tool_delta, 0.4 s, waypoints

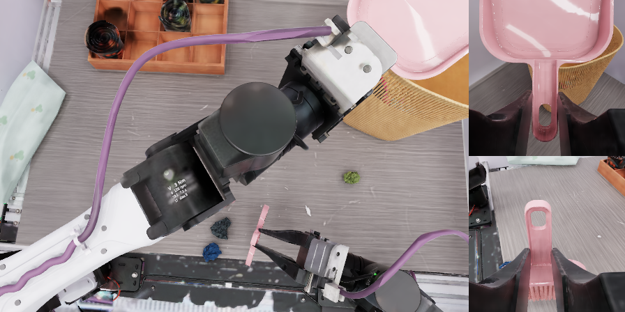R 47 533 -47, -94 5 33, 33 -1 94, 22. L 141 346 168, 77 7 63, 64 0 -77, 25. Camera 751, 0 98 18, 100 0 0

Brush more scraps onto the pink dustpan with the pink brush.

R499500500501500500478 L485485436499496500475
